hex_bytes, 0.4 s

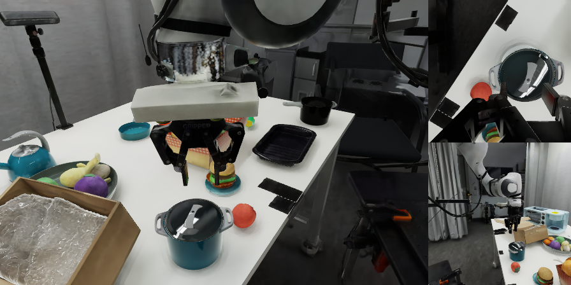R -27 266 363, 2 100 0, -100 2 0, 47. Camera 459, -1 48 87, 100 2 0

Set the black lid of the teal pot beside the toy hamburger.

7BF87685F7FD81092A8BA
